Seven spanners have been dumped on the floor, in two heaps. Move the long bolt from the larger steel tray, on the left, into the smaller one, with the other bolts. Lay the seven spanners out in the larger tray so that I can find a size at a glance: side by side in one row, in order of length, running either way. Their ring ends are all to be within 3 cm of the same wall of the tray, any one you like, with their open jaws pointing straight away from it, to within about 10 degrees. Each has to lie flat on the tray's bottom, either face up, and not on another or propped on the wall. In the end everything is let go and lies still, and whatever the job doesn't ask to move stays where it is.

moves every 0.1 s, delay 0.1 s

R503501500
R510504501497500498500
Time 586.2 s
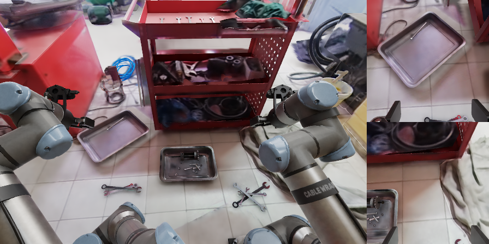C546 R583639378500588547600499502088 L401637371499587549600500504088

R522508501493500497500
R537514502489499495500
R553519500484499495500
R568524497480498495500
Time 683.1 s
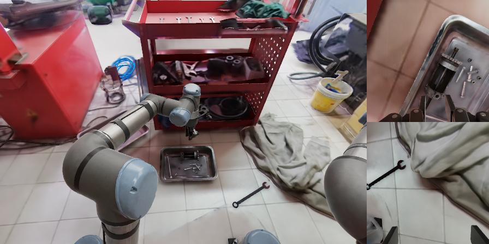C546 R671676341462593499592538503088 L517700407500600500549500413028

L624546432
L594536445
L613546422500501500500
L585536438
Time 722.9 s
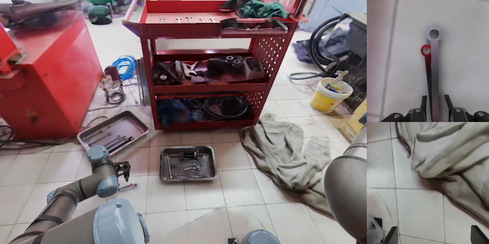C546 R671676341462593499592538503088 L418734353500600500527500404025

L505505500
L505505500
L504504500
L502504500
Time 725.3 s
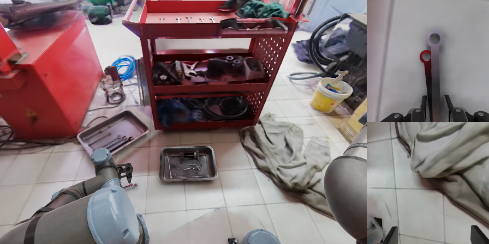C546 R671676341462593499592538503088 L419739353500600500527500404025

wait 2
L500499500500500500476
L500499500500500500476
L500499500500500500476
hold
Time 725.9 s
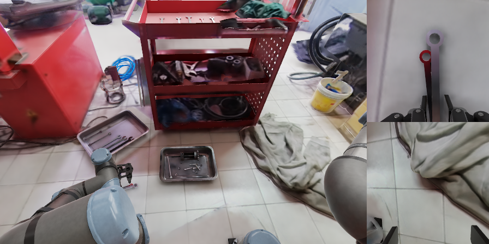C546 R671676341462593499592538503088 L419739353500600500527500404010

L500499500500500500490
L500500500500500500491
L500500500500500500491
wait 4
L500497500
L500495500
L500487500
L500480500
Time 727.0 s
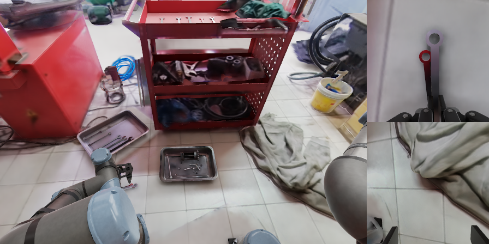C546 R671676341462593499592538503088 L419738353500600500527500404010

L500465500
L500452500
L490440502500504500491
L480431504500508500491
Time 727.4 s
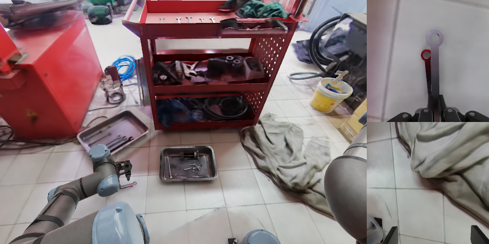C546 R671676341462593499592538503088 L419729353500600500527500404010

L463429508500516500491
L450430510500523500491
L457448508500520500491
L468465506500515500491
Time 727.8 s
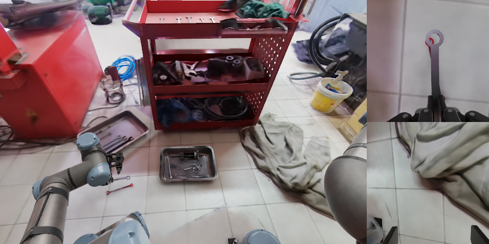C546 R671676341462593499592538503088 L410712355500600500514500401010

L481480503500509500491
L491490501500505500491
L496496500
L498498500
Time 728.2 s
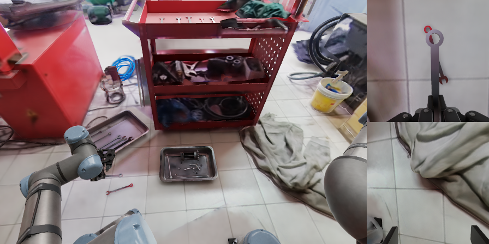C546 R671676341462593499592538503088 L405708356500600500506500400010

hold
hold
hold
hold
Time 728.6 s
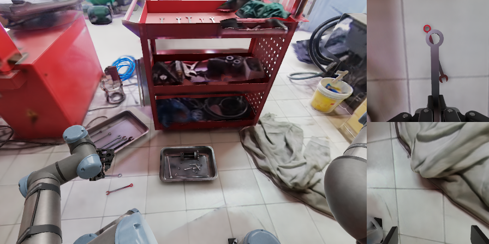C546 R671676341462593499592538503088 L405707356500600500505500400010

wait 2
L500500502500502500491
L498499505500505500491
L496498510500509500491
L493496515500514500491
L491494519500518500491
L489493523500522500491
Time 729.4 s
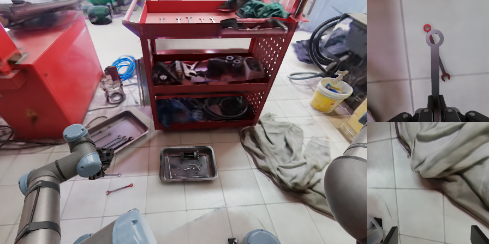C546 R671676341462593499592538503088 L404707358500600500497500400010

L487493527501526500491
L485493531501529500491
L484493535501532500491
L483494539501535500491
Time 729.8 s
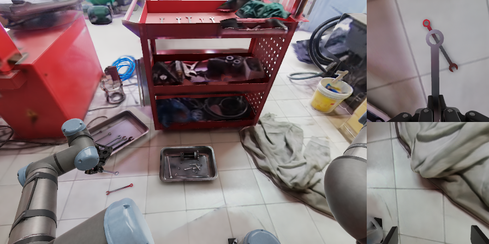C546 R671676341462593499592538503088 L401705364500600500476500403010

L482495543500538500491
L481496546500541500491
L480498548500543500491
L479499551500544500491
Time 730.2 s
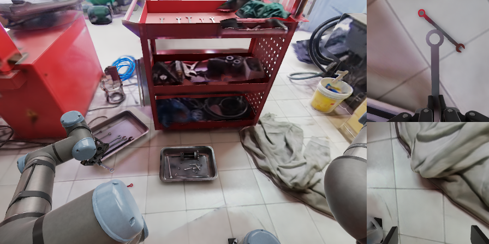C546 R671676341462593499592538503088 L396704373500600500450500413010

L479502552500546500491
L478504554501547500491
L479507556501548500491
L479509557501548500491
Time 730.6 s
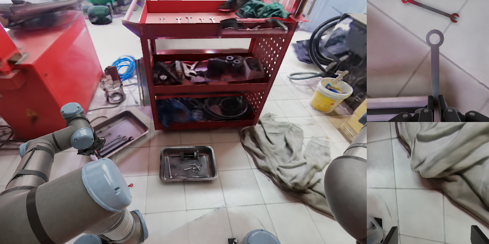C546 R671676341462593499592538503088 L390704386500600500419500442010

L480511557501548500491
L480514557500548500491
L481516557500548500491
L482518556500548500491
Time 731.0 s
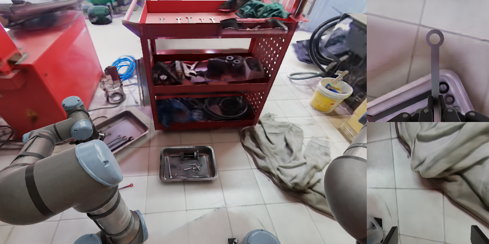C546 R671676341462593499592538503088 L385707400500600500402501478010

L483520555500547500491
L484522553501546500491
L486523551501544500491
L487524548501542500491
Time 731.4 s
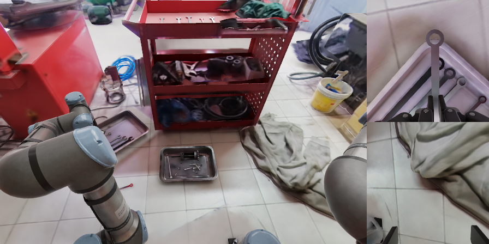C546 R671676341462593499592538503088 L381711411501600500401501513010

L488525545501539500491
L490524542500537500491
L491524539500534500491
L492523536500531500491
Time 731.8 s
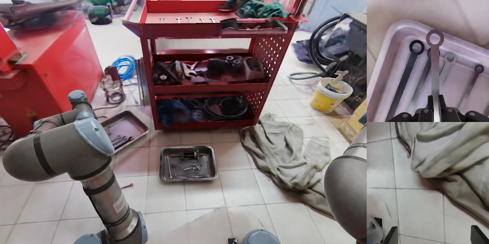C546 R671676341462593499592538503088 L377717423501600501412500548010

L493521532500528500491
L494519527501525500491
L495516523501521500491
L497513518501517500491
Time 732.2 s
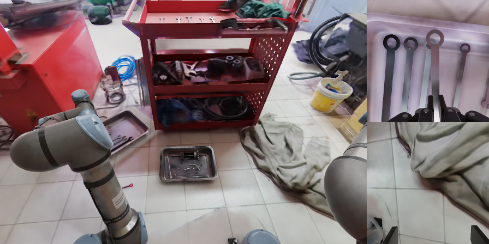C546 R671676341462593499592538503088 L375722430501600501425500566010

L498510513500512499491
L499507508500507499491
L499504505500504500491
L500502502
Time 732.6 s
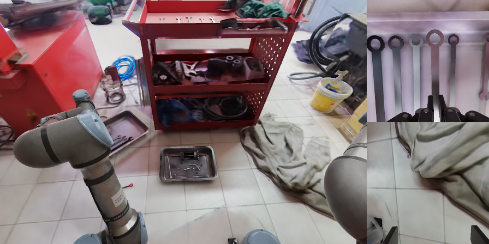C546 R671676341462593499592538503088 L374724433501600501432500573010

hold
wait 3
L500505501
L500509500
L500513500
